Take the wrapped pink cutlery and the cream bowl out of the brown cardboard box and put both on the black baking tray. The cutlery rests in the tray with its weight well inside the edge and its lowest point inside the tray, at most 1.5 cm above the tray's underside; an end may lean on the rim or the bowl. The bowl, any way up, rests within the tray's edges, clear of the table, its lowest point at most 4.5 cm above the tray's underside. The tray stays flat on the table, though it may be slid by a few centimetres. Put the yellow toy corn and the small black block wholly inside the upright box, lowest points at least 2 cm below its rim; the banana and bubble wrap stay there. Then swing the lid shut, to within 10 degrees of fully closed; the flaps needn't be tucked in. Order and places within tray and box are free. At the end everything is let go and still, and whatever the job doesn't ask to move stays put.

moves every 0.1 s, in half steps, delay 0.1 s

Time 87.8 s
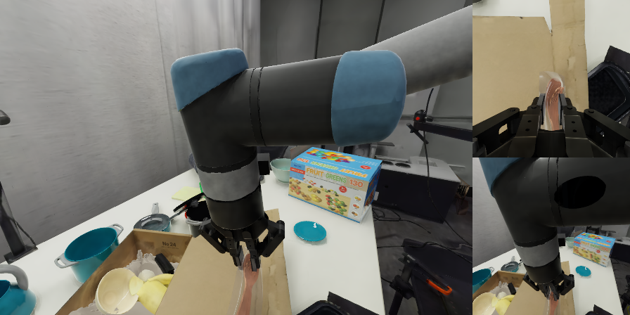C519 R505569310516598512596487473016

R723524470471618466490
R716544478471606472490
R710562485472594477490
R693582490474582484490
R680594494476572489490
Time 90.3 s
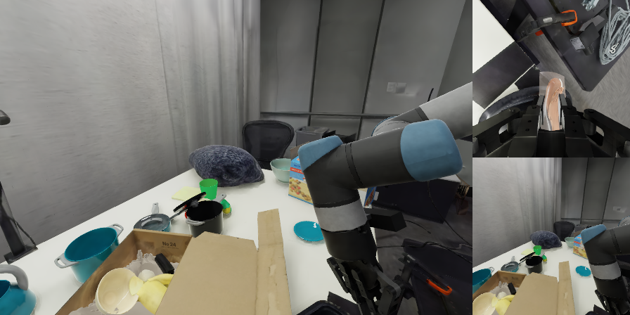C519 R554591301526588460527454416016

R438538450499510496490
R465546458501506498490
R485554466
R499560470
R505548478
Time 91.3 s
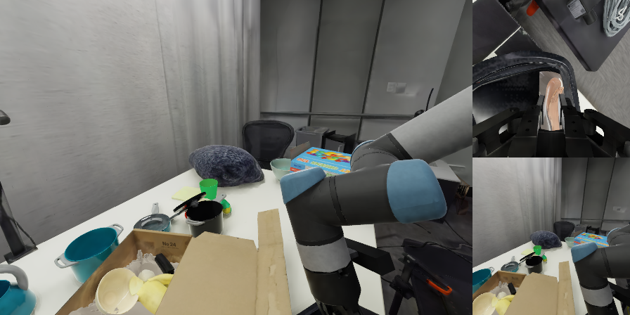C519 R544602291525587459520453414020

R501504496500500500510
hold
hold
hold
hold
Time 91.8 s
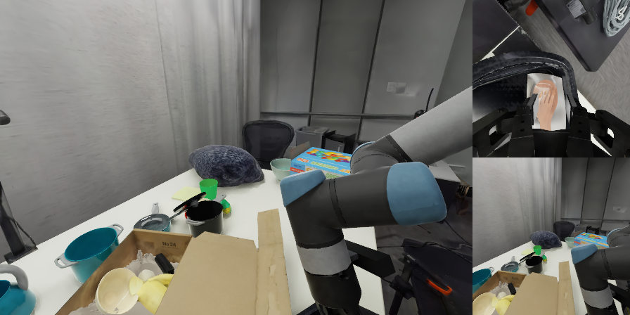C519 R544603290525587458520453414034

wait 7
R491470514
R484440526
R469398539504468499500
R458364548511438499500
R439358548518404501500
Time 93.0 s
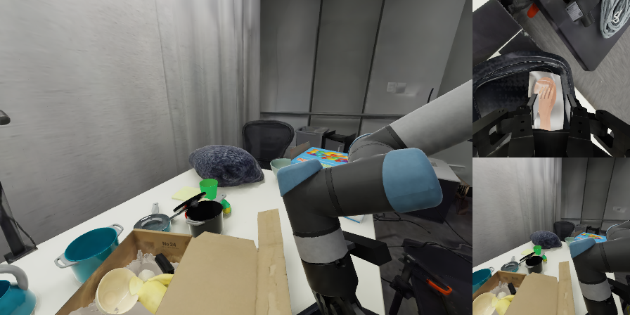C519 R542597292527588460523454414034

R425360546522380505500
R404384546525364508500
R388408545524356510500
R375436547523352513500
R366456547522350517500
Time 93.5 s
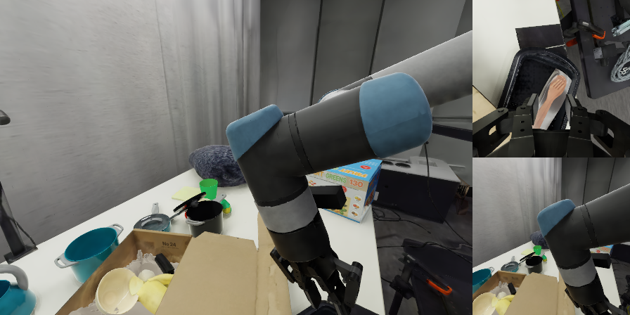C519 R531578300539592491570464439034

R361474545519350520500
R359484545516348524500
R359490543511348526500
R359494543508348528500
R360498541504348528500
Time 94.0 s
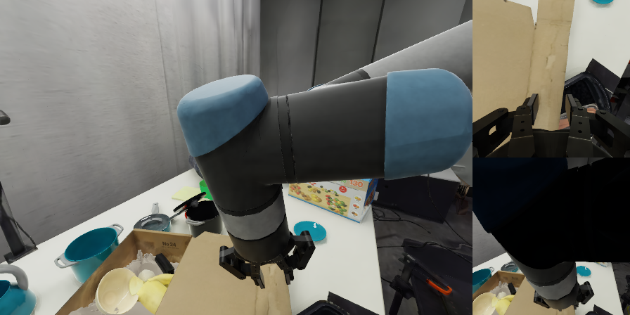C519 R510573307520595525597478506034

R360500541500348527500
R360502541496348526496
R357502542492348527500
R353502543486348525495
R348502545483348522490
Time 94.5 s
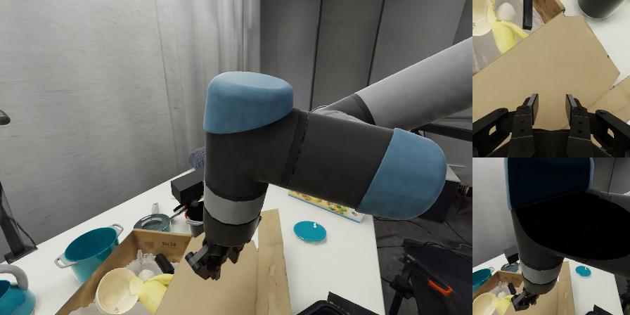C519 R489573313483596525566492575032

R334502550480348519500
R323500552476350518500
R313500558479372514500
R305500562480394511500
R328502556488428507500
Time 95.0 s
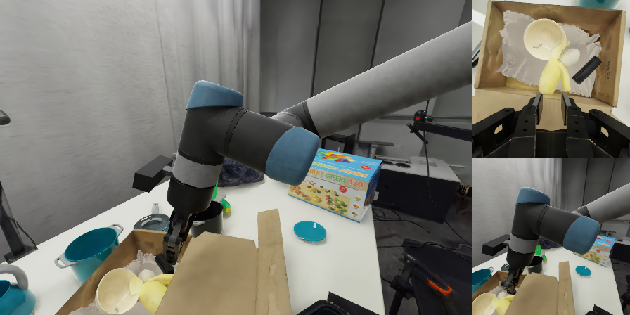C519 R467573319468595496501504600024

R351504550491456503500
R397506535496476501500
R437508522498488501500
R464508514
R483508507
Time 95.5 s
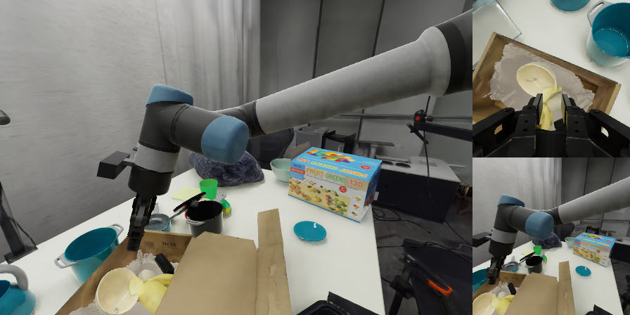C519 R444572326468593481470509595024

R492506506
R497506503
R497506503
R499504502
hold
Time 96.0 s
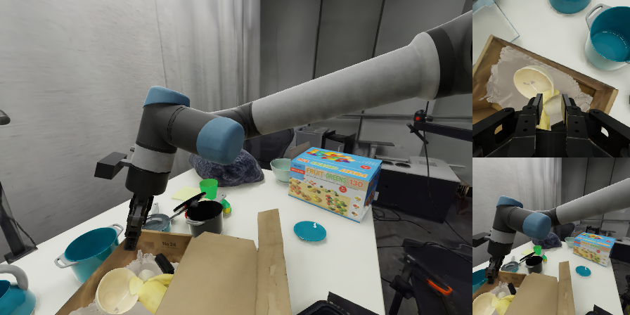C519 R442573327468593481469509595024

hold
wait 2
R494526494498498506500
R485554489494494513500
R477574485493492517500
R474586482493490517500
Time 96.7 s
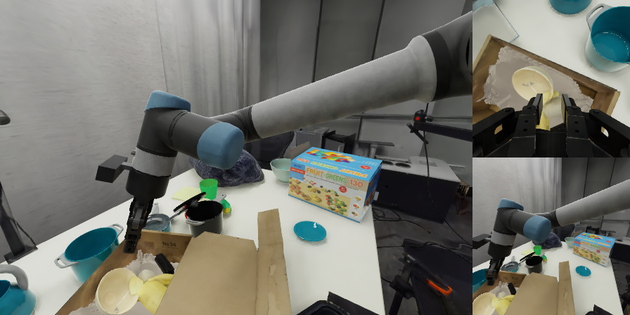C519 R441575326466592479468509594024

R472584481496492513500
R474580482497496510500
R481560486
R487542488
R493524489500498500476
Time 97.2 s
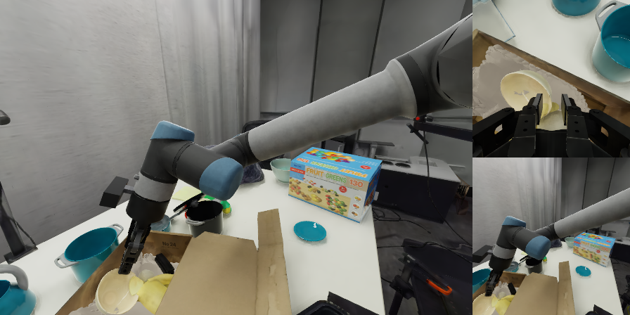C519 R437586325461589476465509593024

R497514491500498500476
R500508494500498500476
R500504494
R499502496500500500491
R499502496500500500495
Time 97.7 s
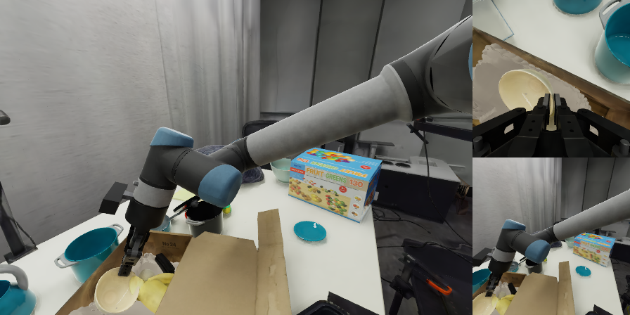C519 R437589324461589476464509593005

R501502498500500500495
R501502498500500500495
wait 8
R504466501
R508436500
R517408499499504498495
R523388499499506496495
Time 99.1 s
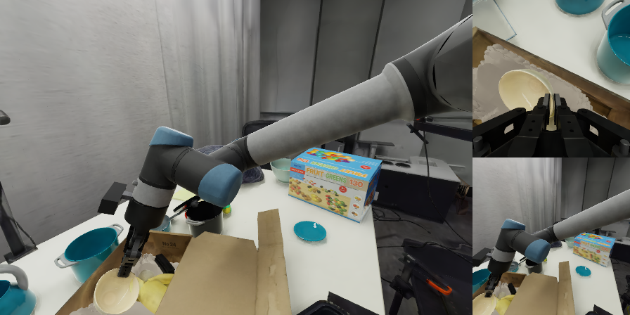C519 R437587323461589476464510593005

R553386497501514490495
R581388494500520485495
R625402488500528479495
R662416483498536472495
R691436477496544465495
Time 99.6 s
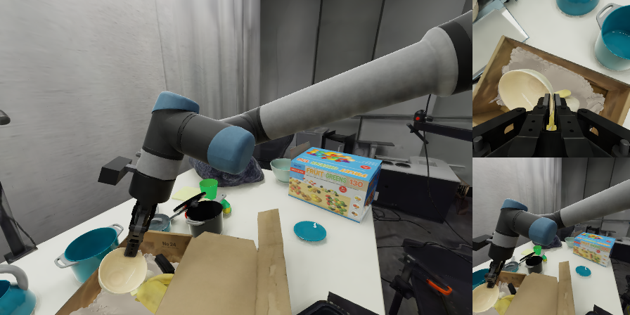C519 R445574322465591478470512595005

R709452474493550460495
R718472473490556457495
R722486472488558457495
R723496470484560455495
R725502469482560457495
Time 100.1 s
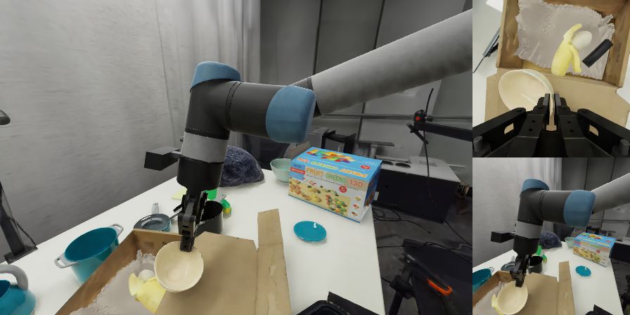C519 R477567318480596481501519598005

R726504467477562458495
R724502466476562457495
R724514466474560461495
R719524467473556465495
R710546470474550469495
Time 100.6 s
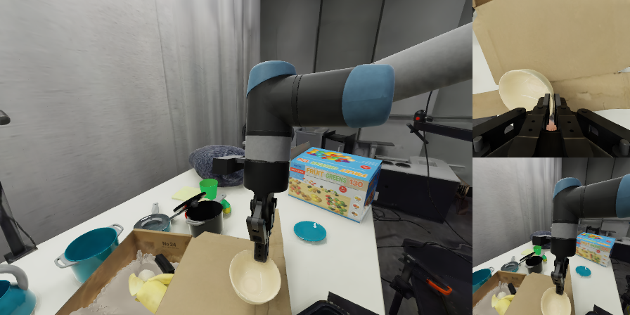C519 R511568313495596474536526589005

R701564474477546474495
R665574481479538479495
R630578485482532484495
R585558490486522490495
R550538494492514493495
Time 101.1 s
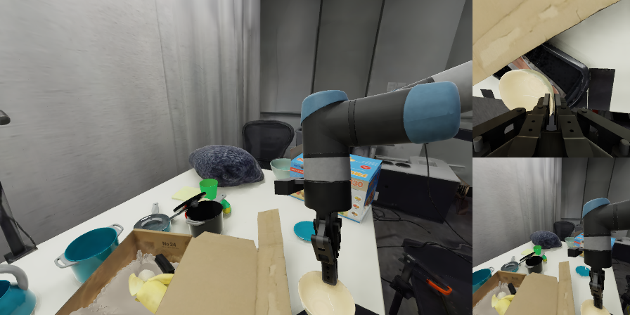C519 R539578309501593463559530575005

R526520497495508496495
R513508500
R506500502
hold
hold
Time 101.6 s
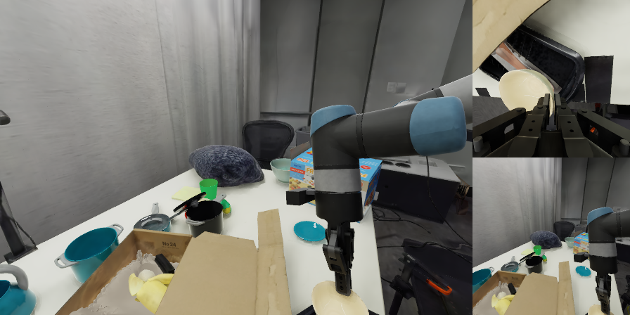C519 R543582309502592460563530572005

hold
hold
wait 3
R486532498503502503495
R475566494505506506495
R470590489504506507495
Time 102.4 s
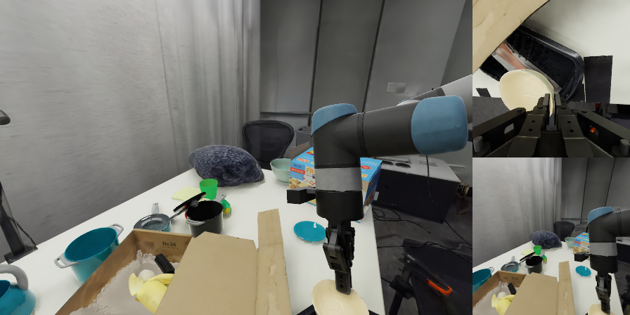C519 R543582309501592460563530571005

R470606482504506507495
R477606478503504505495
R487600475
R492574479
R496550484
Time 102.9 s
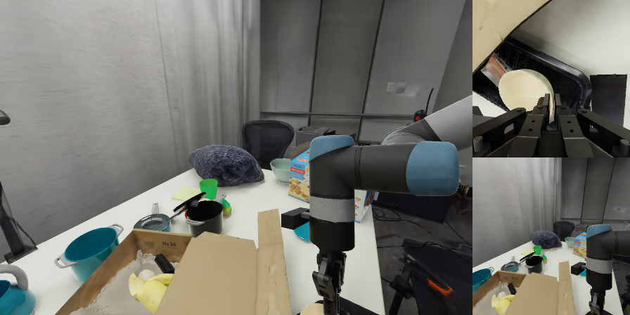C519 R539595307497592462564531570005

R499530489498500499517
R500518494498500499517
R501510496498500499517
R501506496501500498517
R501504498501500498505
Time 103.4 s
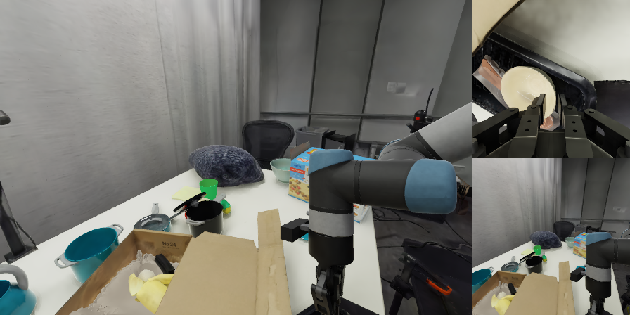C519 R539601306496592462564531570019

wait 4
R499496502
R499496502
R499496502
hold
hold
hold
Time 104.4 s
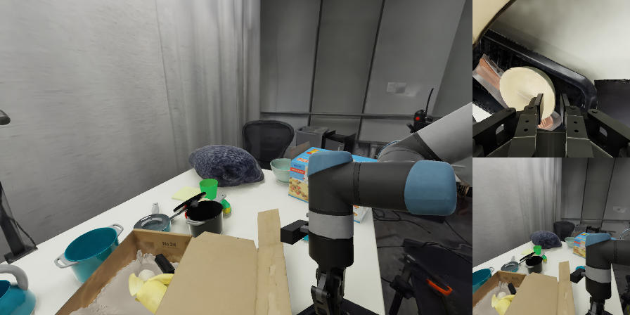C519 R539601305497592462564531570022

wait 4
R501470511
R502440521
R496412541500502500500
R491396558502506499500
R472390592506510495500
R455388620506516494500
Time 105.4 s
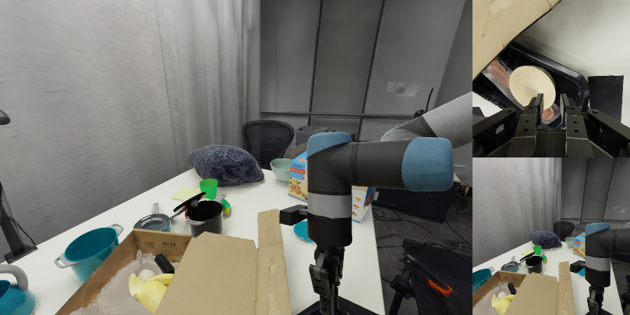C519 R538592310497593462565531570022

R433394645509520492500
R417400661509524490500
R404414671512526487509
R395428679513528485509
R389448684513530485516
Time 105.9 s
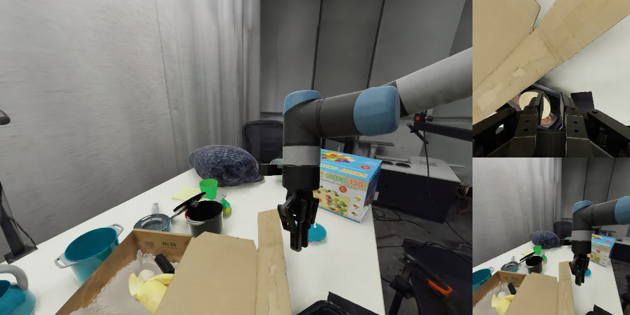C519 R528576331497594467573525564022

R386466689512532483515
R387492691512532483514
R391514692512532483513
R393536693510532482513
R397550694509530484513
